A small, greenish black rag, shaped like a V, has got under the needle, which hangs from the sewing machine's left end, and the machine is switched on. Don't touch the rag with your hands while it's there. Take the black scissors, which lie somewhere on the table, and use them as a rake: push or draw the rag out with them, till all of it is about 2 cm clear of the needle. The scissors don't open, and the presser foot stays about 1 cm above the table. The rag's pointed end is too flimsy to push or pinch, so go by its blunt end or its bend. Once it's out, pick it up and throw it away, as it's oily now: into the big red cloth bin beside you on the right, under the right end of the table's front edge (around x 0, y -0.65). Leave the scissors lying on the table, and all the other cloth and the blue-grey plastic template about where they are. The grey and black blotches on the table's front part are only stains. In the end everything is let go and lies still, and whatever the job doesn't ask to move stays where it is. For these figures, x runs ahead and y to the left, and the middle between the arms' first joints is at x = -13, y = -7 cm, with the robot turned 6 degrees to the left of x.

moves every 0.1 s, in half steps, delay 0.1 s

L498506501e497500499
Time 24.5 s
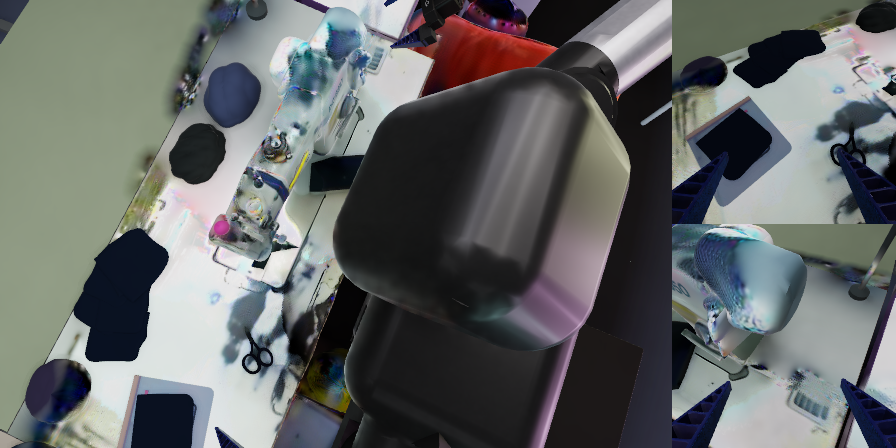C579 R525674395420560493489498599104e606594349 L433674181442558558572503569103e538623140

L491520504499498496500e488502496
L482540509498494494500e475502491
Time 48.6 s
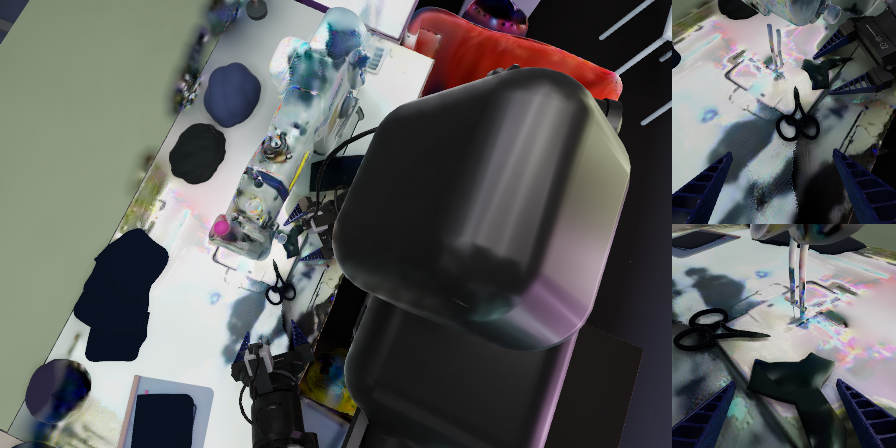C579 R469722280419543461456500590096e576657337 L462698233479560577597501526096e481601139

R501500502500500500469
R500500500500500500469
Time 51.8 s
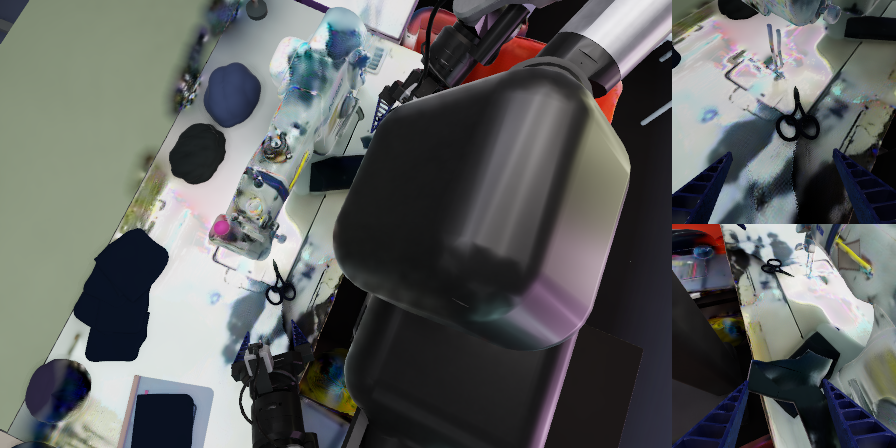C579 R526685339444568453427486567070e601581350 L462698233479560577597501526096e481601139

R656608735576534485500e573546433
R700610703570532477500e570562427
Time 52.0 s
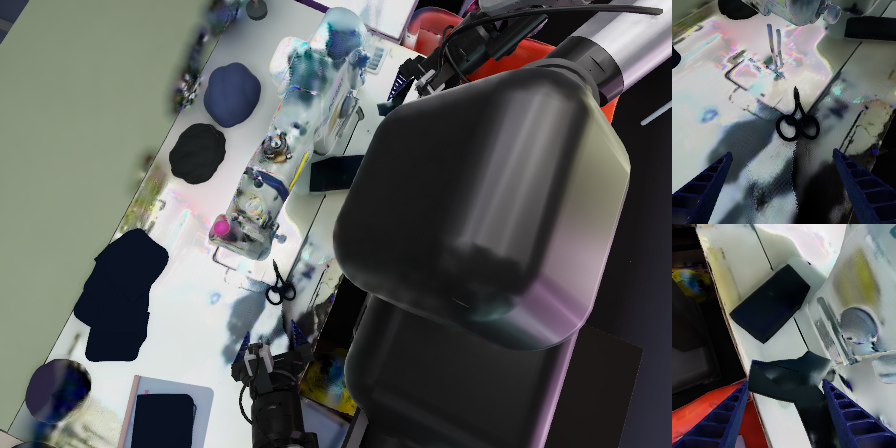C579 R542697365444581482434469568070e608586343 L462698233479560577597501526096e481601139

R717610643556528472500e558572430
R703604580540520471500e544574438
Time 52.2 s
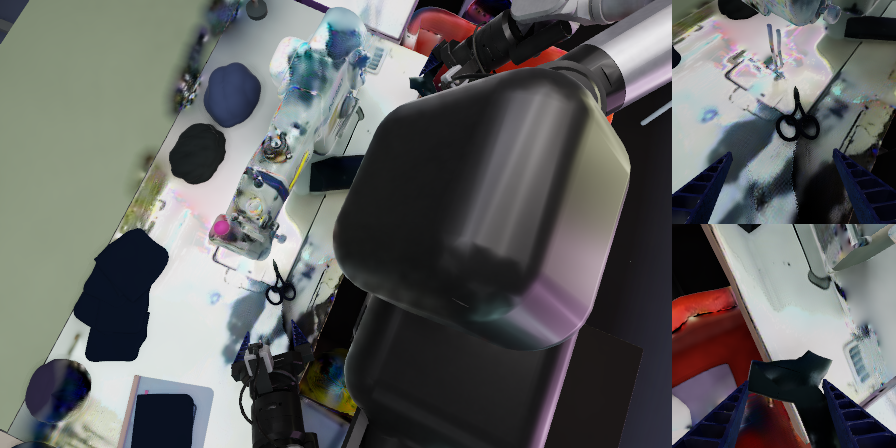C579 R566708381452588506437461567070e615593335 L462698233479560577597501526096e481601139

R660588530527514475500e530562450
R595556506513508484500e514540469
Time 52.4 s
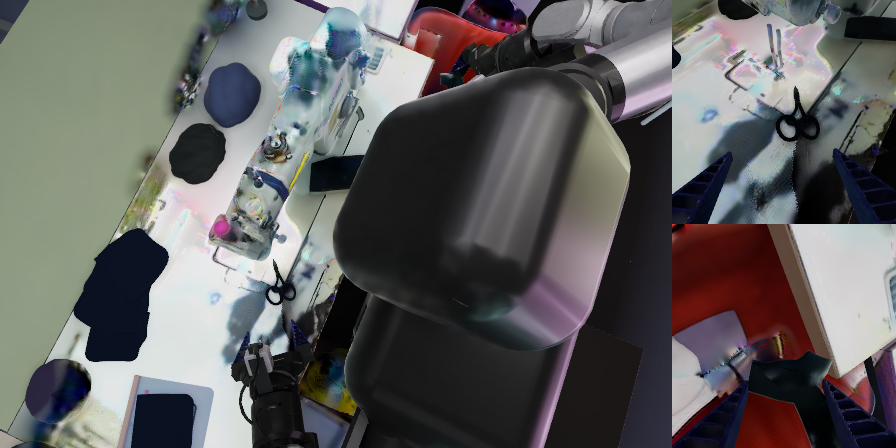C579 R584718385462591518436460566070e618599330 L462698233479560577597501526096e481601139

R530522501505502496500e505518490
R501504504
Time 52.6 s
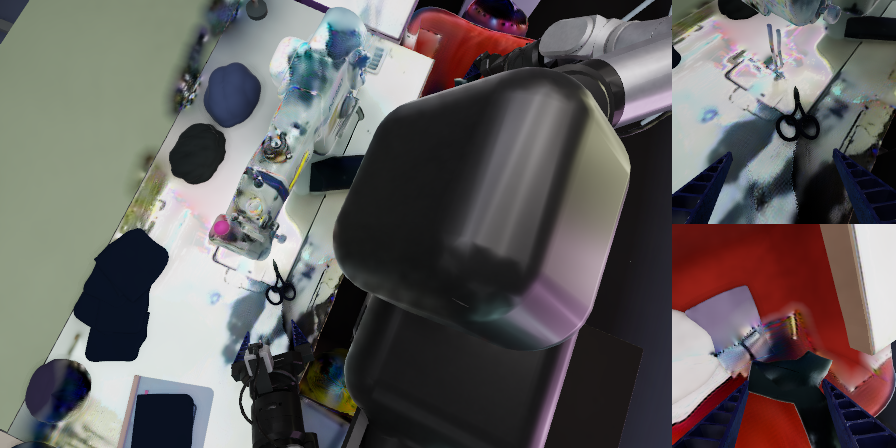C579 R588720385464591520436460566070e619601328 L462698233479560577597501526096e481601139

hold
hold
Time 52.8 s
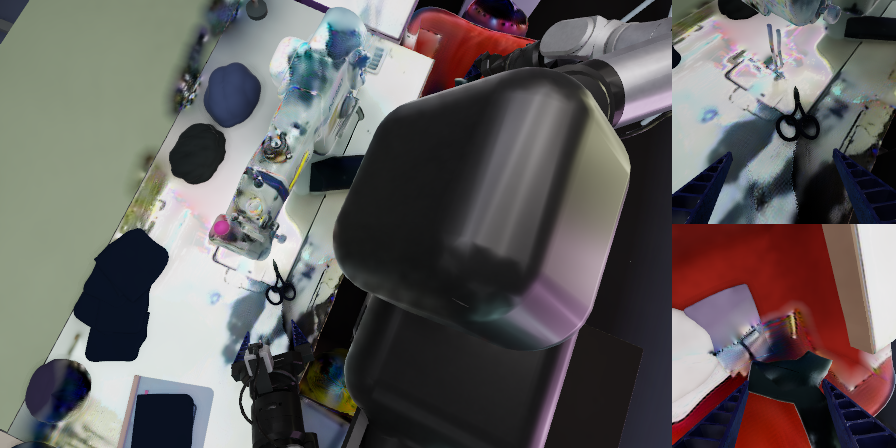C579 R588720385464591520436460565070e619601328 L462698233479560577597501526096e481601139

hold
R498500501500502500529
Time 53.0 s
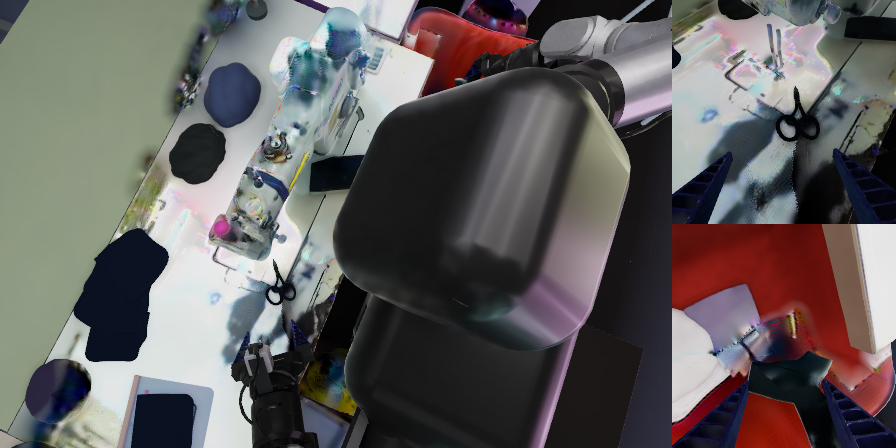C579 R588720385464591520436460566070e619601328 L462698233479560577597501526096e481601139

R498500501500500500529
R497500499500500500518
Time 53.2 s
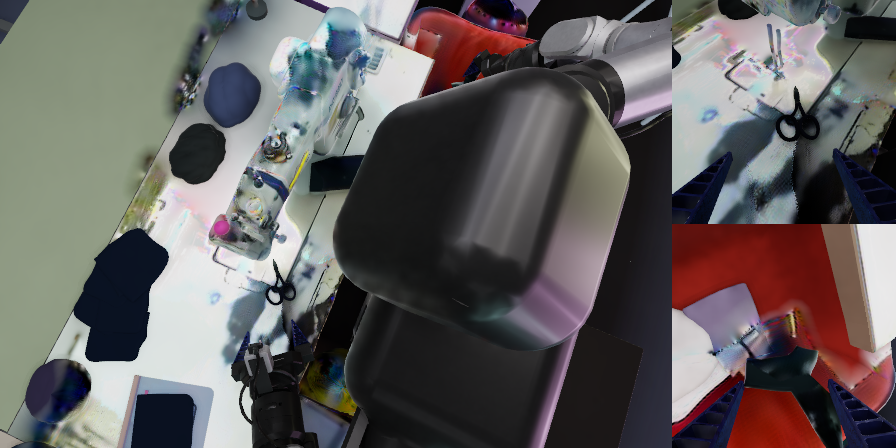C579 R588721385464591520436460566095e619601328 L462698233479560577597501526096e481601139

hold
hold
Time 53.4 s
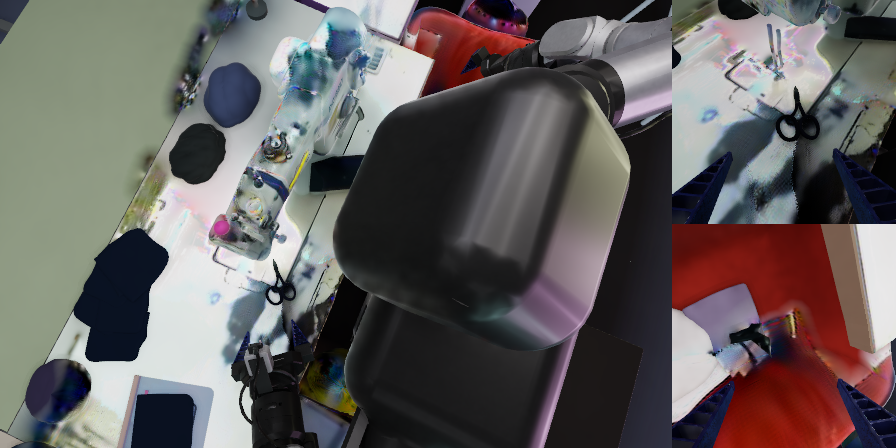C579 R588721385464591520436460566098e619601328 L462698233479560577597501526096e481601139

hold
hold
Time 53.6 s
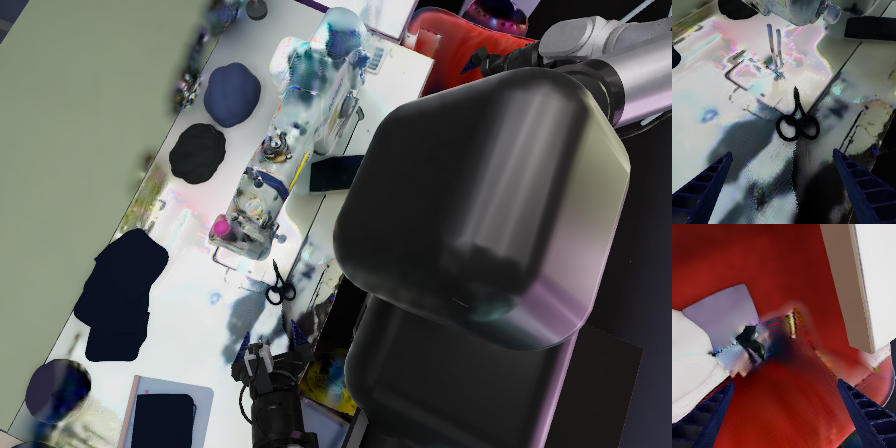C579 R588721385464591520436460566098e619601328 L462698233479560577597501526096e481601139

R504466499
R505430496
